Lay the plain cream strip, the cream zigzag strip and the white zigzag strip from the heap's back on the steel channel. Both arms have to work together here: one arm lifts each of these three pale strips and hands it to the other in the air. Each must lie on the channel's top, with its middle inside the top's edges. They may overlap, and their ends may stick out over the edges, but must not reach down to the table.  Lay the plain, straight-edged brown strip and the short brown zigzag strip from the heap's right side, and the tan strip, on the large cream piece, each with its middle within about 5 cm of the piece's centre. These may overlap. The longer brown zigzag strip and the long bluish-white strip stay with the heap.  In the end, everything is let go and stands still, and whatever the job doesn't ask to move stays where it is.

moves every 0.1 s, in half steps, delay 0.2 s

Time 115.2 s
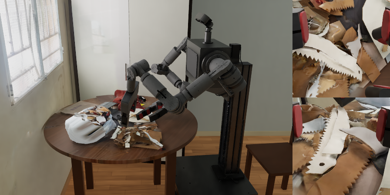C520 R494703702434512426429521567106e532655831 L468695684492582557539450578106e529635589

L500502500
L500504500
L500506500
L500506500
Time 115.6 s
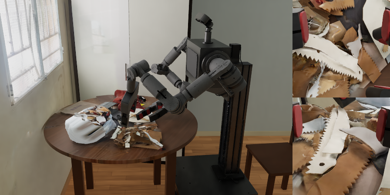C520 R494703702434512426429521567106e532655831 L468696685492582557539450578106e529635589

L500504500
hold
L500504500
L500506500
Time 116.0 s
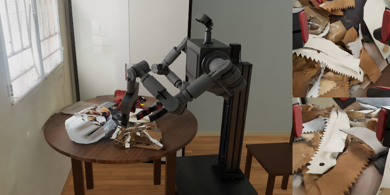C520 R494703702434512426429521567106e532655831 L469696685492582557539450577106e529636589

L500506500
L500506500
L500506500
L500506500
L500506500
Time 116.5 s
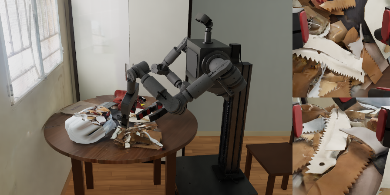C520 R494703702434512426429521567106e532655831 L468697685492582557539450577106e529636589

L500504500
L500506500
L500506500
hold
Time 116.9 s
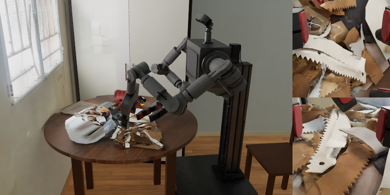C520 R494703702434512426429521567106e532655831 L468698685492582557539450577106e530637589

L500500500
hold
hold
hold
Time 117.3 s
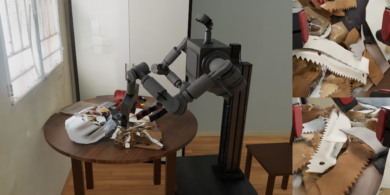C520 R494703702434512426429521567106e532655831 L468699685491582557539450577106e530637589

R500500498500500500482
R500500496502502498482
R498500496
R498502496500502498500
R498502496
R498500496500502498500
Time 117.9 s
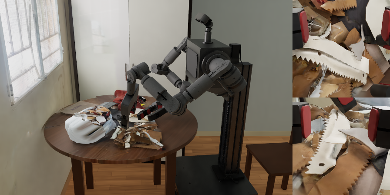C520 R493703701433513427430521568085e532655831 L468699685491582557539450577106e530637589

R499500494502504498500
R499502494
R498502496500502498500
R498502496
